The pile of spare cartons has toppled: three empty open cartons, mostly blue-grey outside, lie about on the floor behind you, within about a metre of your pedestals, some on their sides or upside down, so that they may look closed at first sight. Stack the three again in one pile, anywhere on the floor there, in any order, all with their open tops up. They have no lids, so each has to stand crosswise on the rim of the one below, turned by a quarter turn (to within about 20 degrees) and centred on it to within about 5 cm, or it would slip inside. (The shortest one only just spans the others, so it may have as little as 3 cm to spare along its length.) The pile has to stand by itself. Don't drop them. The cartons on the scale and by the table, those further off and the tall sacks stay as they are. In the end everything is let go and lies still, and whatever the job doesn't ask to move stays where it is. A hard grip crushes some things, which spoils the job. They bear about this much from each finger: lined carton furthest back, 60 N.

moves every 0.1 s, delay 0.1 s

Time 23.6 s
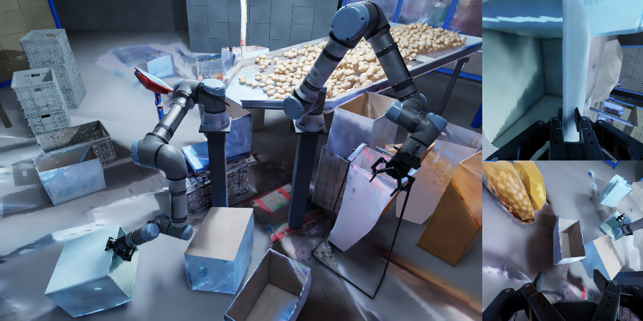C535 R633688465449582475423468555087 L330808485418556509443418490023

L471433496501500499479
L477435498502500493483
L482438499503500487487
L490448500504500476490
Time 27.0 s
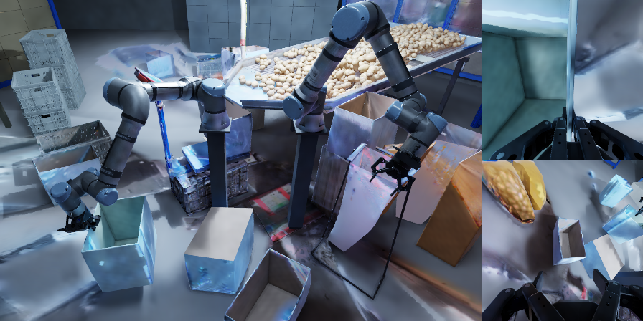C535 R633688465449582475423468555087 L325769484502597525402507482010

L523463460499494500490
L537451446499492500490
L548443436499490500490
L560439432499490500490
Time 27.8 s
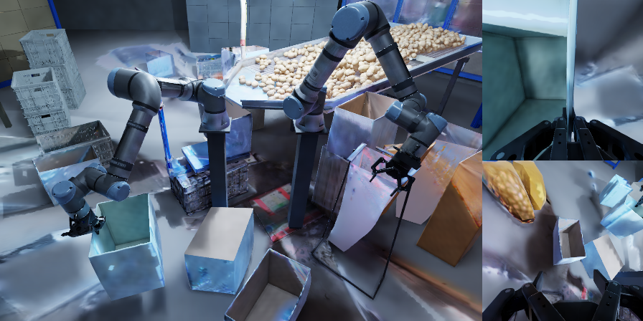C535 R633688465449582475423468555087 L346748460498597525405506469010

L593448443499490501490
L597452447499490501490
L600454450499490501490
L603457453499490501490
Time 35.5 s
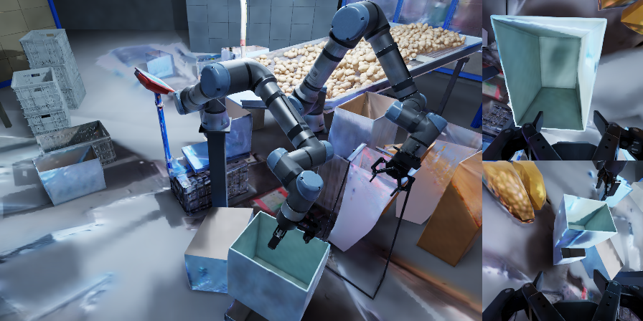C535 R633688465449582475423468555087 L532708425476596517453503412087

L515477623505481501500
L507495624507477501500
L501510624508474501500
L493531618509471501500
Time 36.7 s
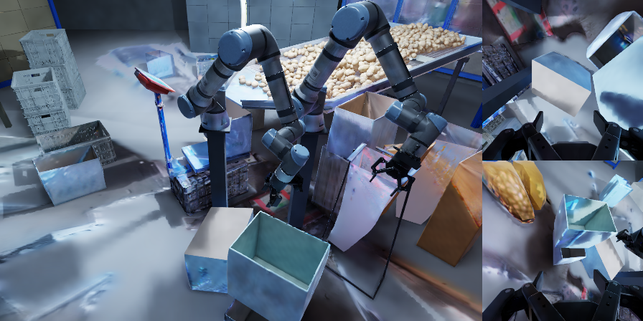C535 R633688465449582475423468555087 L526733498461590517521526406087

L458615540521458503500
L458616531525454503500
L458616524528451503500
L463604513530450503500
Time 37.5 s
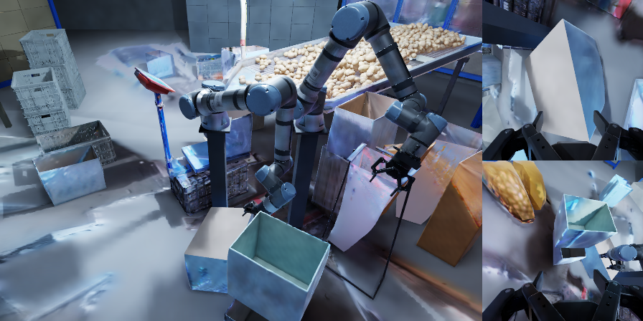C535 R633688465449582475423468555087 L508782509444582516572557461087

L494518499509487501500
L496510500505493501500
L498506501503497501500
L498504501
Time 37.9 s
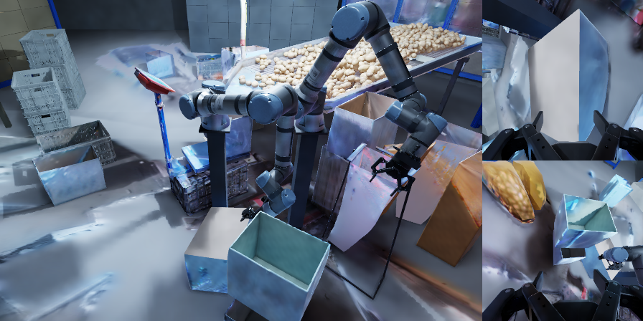C535 R633688465449582475423468555087 L506788509441579516576561477087

L499503502
L499502501
hold
hold
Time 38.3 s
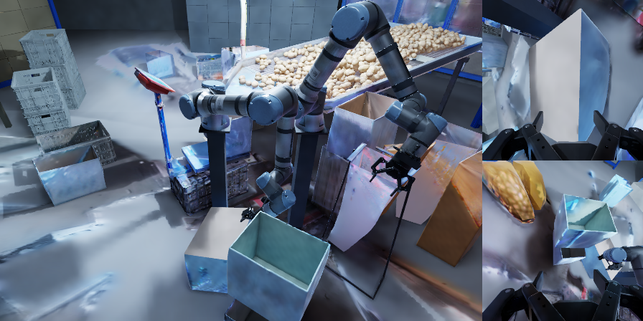C535 R633688465449582475423468555087 L506788509441579516576562479087

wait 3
L498505501
L496511502
L490526504
L484539505
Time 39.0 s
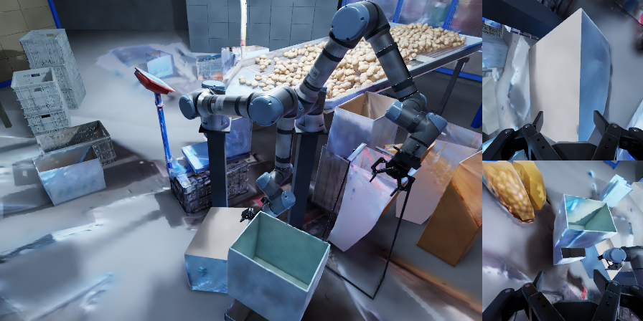C535 R633688465449582475423468555087 L506790509440579516576562479087

L481549506
L479555506
L481553505
L483550504
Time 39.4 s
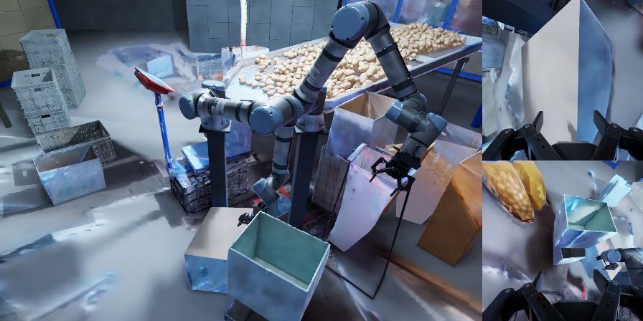C535 R633688465449582475423468555087 L502800511441579516576562479087

L487541503
L490533502
L494523501
L496514500
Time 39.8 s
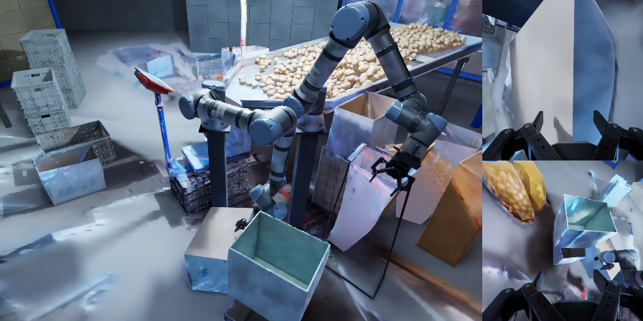C535 R633688465449582475423468555087 L498811512441579516576562479087

L498508499
L499504499
L499502499
hold
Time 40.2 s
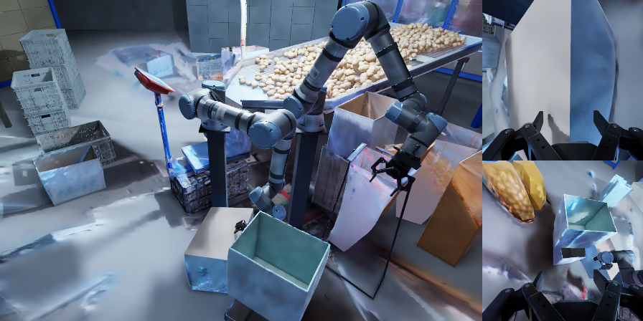C535 R633688465449582475423468555087 L498813512441579516576562479087

L479481505499500497500
L459462511498500495500
L419448523496500486500
L425453521496500486500
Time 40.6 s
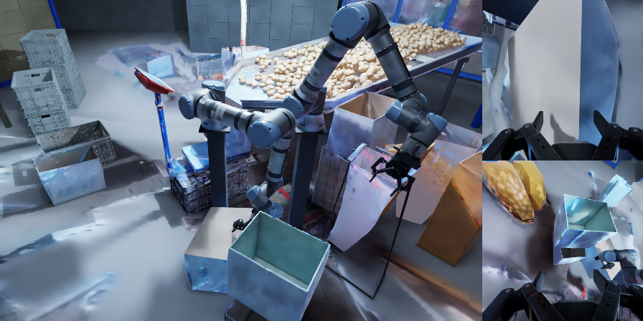C535 R633688465449582475423468555087 L493810513442580516577560479087

L397451530494500479500
L418462524495500483500
L409468527493500478500
L403473529491500473500
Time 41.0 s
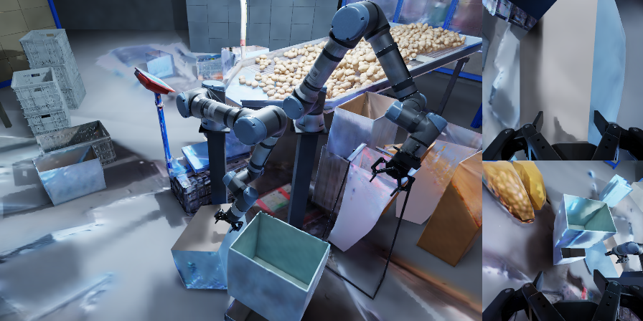C535 R633688465449582475423468555087 L472800519455588513585547476087

L415480526492500475500
L429485524493500478500
L451489517495499485500
L469493512496499490500
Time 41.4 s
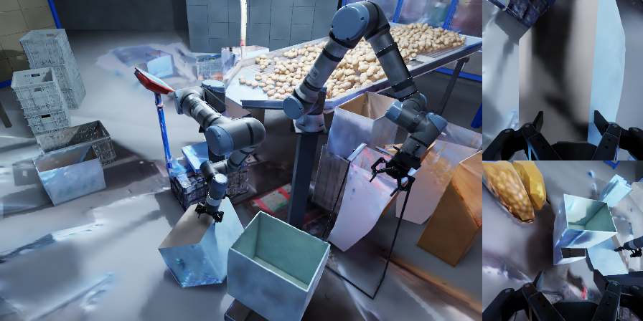C535 R633688465449582475423468555087 L451795524474596507593527474087

L482495507498499494500
L491497504499500497500
L495498503
L498499502
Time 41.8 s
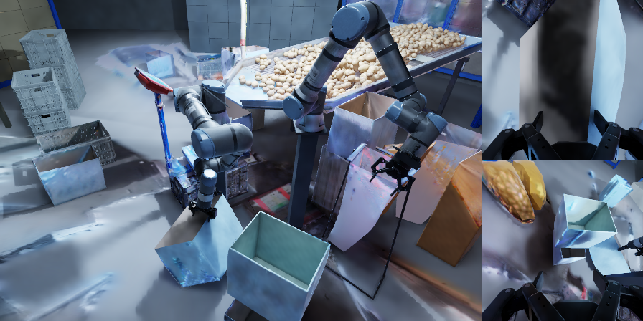C535 R633688465449582475423468555087 L445794526480598505594521474087

hold
hold
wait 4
L487502504496502489500
L474504508493503477500
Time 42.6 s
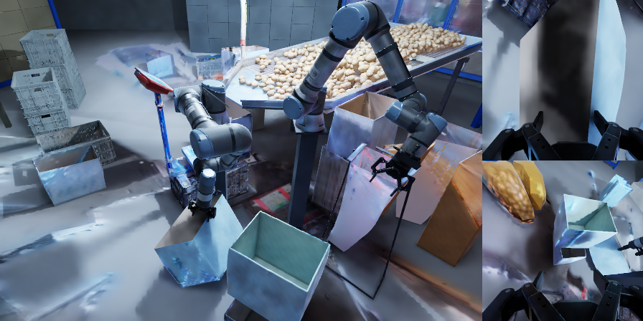C535 R633688465449582475423468555087 L445794526481598505594520474087

L459507512489503464500
L449509515485502455500
L436509518485502458500
L426508521485501463500
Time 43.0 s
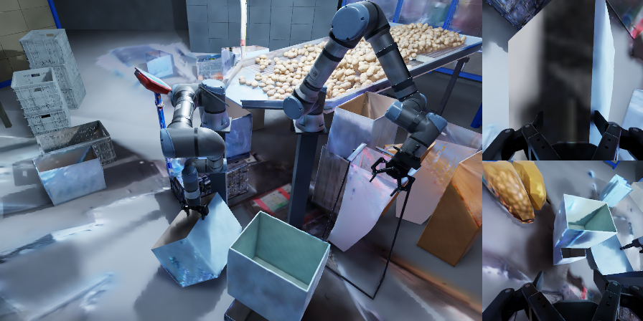C535 R633688465449582475423468555087 L437796530507600501595494471087

L413509524486501468500
L405510526487501470500
L394520530487501471500
L387529534488501471500
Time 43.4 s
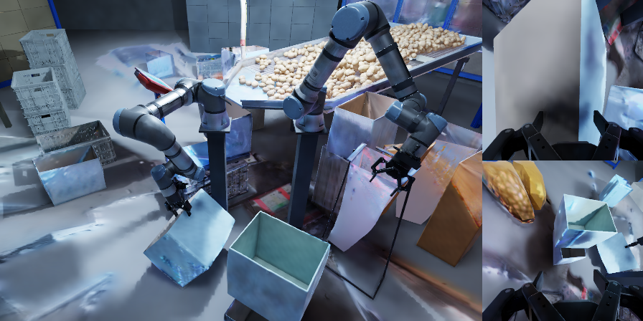C535 R633688465449582475423468555087 L418799535536593491589463472087

L390545533490501478500
L395558533493501485500
L420548526495501492500
L445535520497501496500
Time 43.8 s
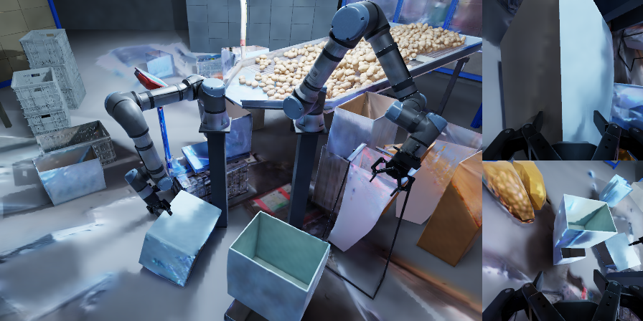C535 R633688465449582475423468555087 L392809542553583484579445475087

L462511514
L472492510
L479464507500500502500
L483441504501500504500
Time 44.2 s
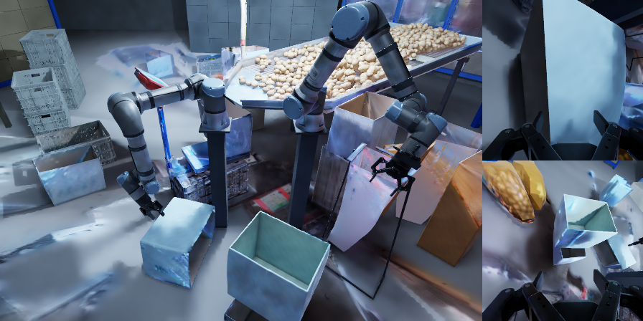C535 R633688465449582475423468555087 L382814546555581482578442475087

L494421500502499507500
L504409498503499509500
L509417496503500509500
L511429495502500508500
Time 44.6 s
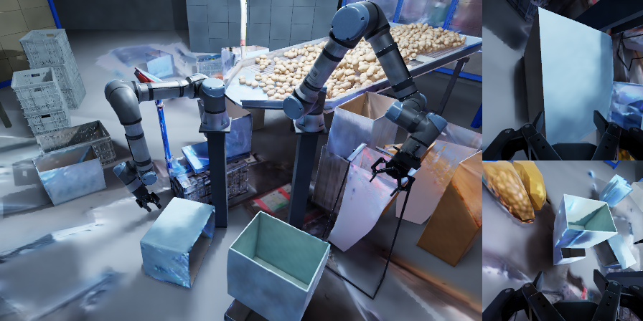C535 R633688465449582475423468555087 L380798547552584484580446475087

L508451496501500506500
L505469497500500504500
L501483498
L499491498
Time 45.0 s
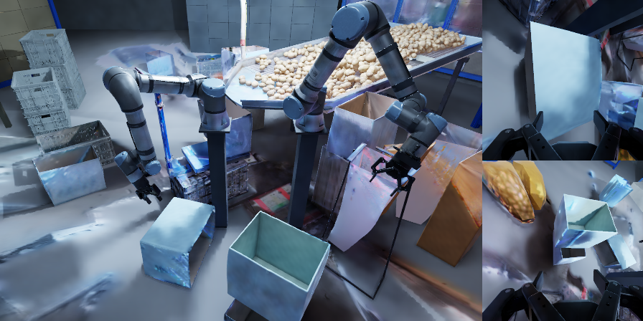C535 R633688465449582475423468555087 L382784546548587485583450474087

L498496498
L498498498
L498499499
hold
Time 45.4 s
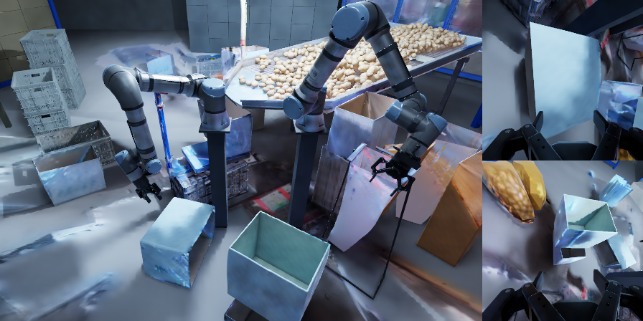C535 R633688465449582475423468555087 L382783546547587485583451474087

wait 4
L505502499501500502500
L509503497501500504500
L523506493503500510500
L535510490505499516500
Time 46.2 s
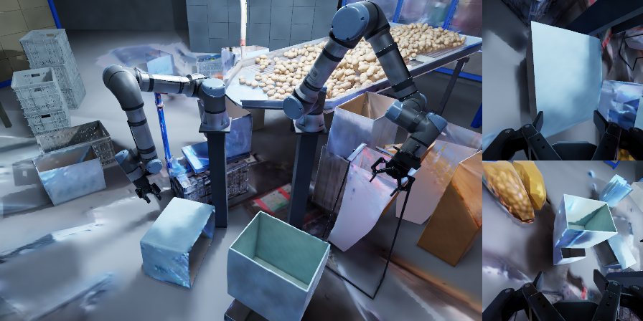C535 R633688465449582475423468555087 L382783545545588485584453474087

L549514487508499524500
L558516485510500530500
L564516484512500537500
L566515483513500541500
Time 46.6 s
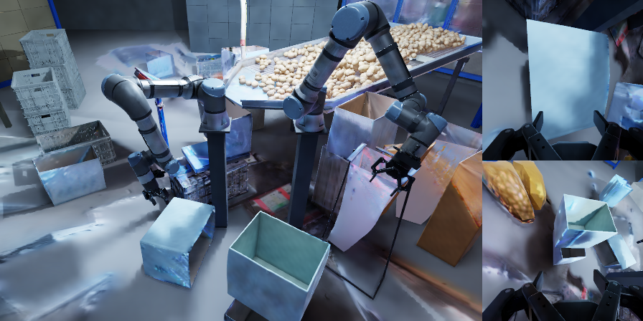C535 R633688465449582475423468555087 L393786542529595491591470473087

L565514483513500544500
L562512484513500546500
L559511484513500546500
L556510485512499546500
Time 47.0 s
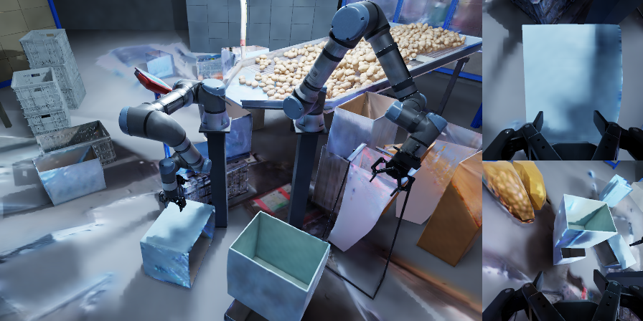C535 R633688465449582475423468555087 L409791538494600504596507472087

L554510485512499545500
L553510485512498544500
L553510484511498542500
L553509484511498541500
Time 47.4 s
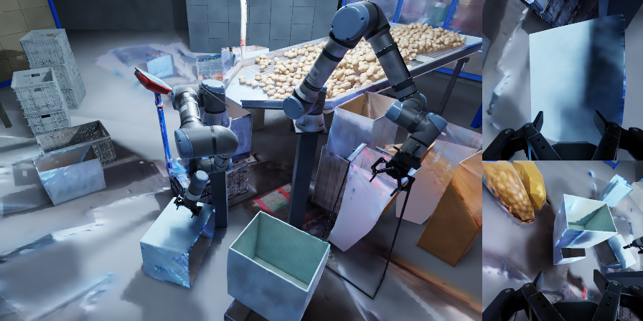C535 R633688465449582475423468555087 L423794535458590515586544475087

L556509483510498538500
L558508482510498537500
L557508483509499533500
L554507484508499529500
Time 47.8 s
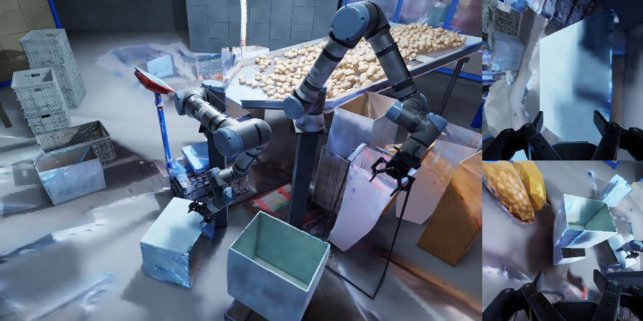C535 R633688465449582475423468555087 L436797531432570522567571481087

L544505487506499522500
L532504491505500516500
L520502496503500510500
L511501498502500506500
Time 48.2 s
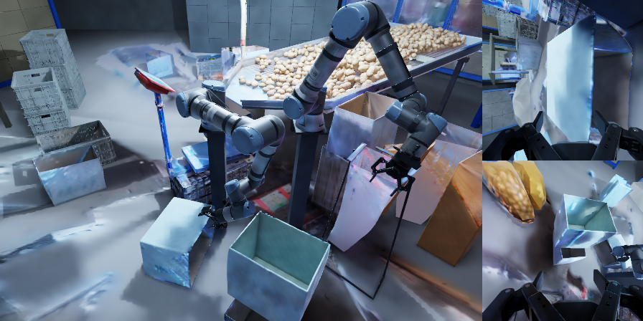C535 R633688465449582475423468555087 L447798527419554524552584486087

L505501500501500503500
L502500501
hold
L499500502
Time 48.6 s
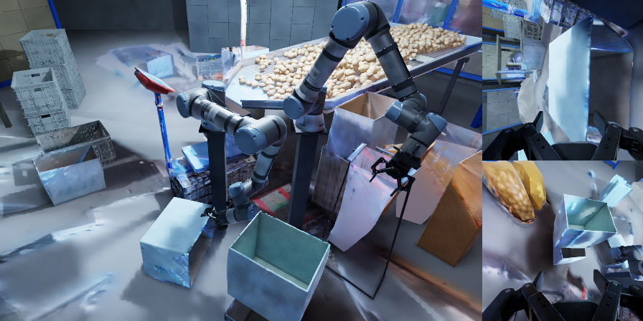C535 R633688465449582475423468555087 L449798527418551525549586487087

L499500502
hold
hold
hold
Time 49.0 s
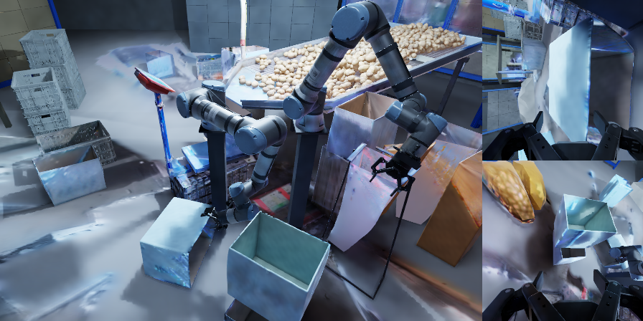C535 R633688465449582475423468555087 L449798527417550525549586487087

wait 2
L498506500
L497511501
L493526502
L489538503
L482545505
L476547507
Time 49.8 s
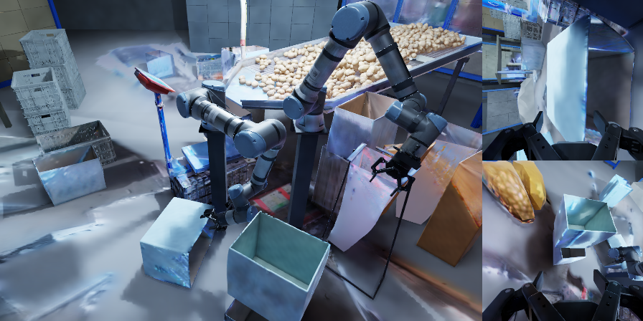C535 R633688465449582475423468555087 L447803528417550525549586487087

L469542509
L464537511
L465529510
L468523509
